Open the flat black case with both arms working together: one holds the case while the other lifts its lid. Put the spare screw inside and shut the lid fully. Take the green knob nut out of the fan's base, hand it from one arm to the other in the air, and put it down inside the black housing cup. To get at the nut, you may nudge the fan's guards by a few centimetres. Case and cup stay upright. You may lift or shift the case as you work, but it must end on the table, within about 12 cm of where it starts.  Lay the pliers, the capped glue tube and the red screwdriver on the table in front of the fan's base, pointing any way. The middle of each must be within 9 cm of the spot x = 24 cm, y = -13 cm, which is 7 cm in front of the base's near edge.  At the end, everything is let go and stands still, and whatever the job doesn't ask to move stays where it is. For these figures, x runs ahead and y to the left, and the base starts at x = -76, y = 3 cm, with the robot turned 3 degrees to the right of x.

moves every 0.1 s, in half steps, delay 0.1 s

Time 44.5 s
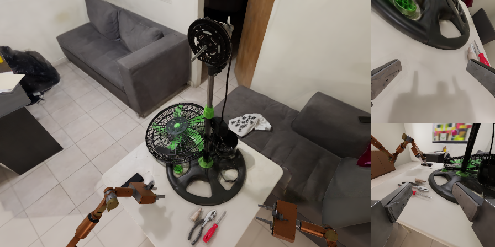C551 R580752318410521539540499592050e659775217 L449780356572563530563461433083e354770273 E500560

L324502548544486520500e404464405
L345490535540490520500e418460422
L376484524532494519500e435462436
L409484515524496518500e453468456
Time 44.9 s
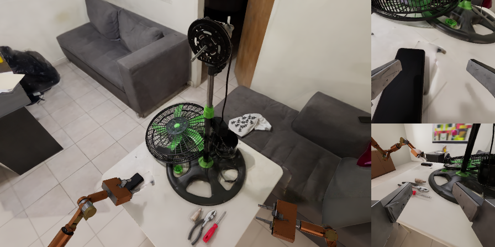C551 R580752319410521539539499592050e659775217 L415778365560559554571491431083e337764256 E500560

L448490507513498511500e475482474
L482496504e491492491
hold
hold
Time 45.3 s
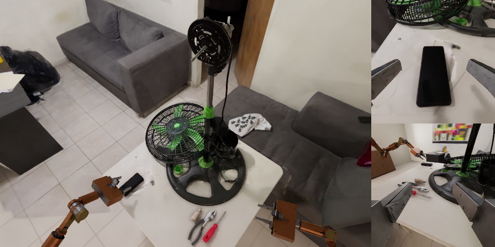C551 R580752319410521539539499592050e659775217 L408776367556558559572500431083e334762252 E500560

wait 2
L509536513e518516498
L527602534e548540501
L535614533e553542503
L521558514e528522501
L506510503
